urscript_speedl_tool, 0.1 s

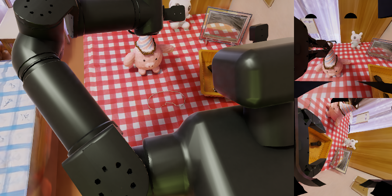R 336 656 646, -26 56 78, 95 -2 32, 108. L 2 584 710, -7 71 70, 8 70 -71, 7. Camera 807, 0 84 54, 100 -1 0

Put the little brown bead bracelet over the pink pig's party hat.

speedl(in_tool([0.000, 0.000, 0.000, 0.00, 0.00, 0.00]), a=5) # right
rq_move(0) # right
speedl(in_tool([0.002, 0.041, 0.033, 0.00, 0.00, 0.00]), a=5) # left
rq_move(255) # left
